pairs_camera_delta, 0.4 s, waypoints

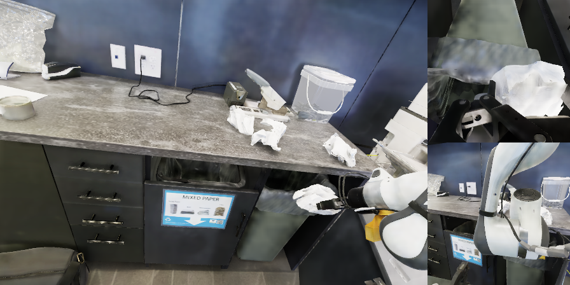R 397 221 696, -28 40 87, -95 -1 -30, 74. Camera 391, 18 -83 -53

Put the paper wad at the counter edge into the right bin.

position x=-18 y=-26 z=+153 rotation rx=+18.9 ry=+3.0 rz=+9.4 grip=-39
